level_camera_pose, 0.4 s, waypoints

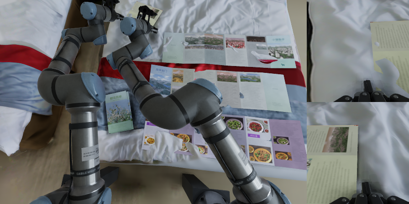R -33 716 712, 34 69 64, 89 -2 -46, 1. L -243 720 820, 31 70 65, 89 2 -45, 1. Camera 738, -4 96 29, 100 4 0
R492679428534569564589498454001 L439680455531570565589502455001

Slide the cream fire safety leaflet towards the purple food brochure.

R492680428534569564589499454001 L439682455531570565589502455000
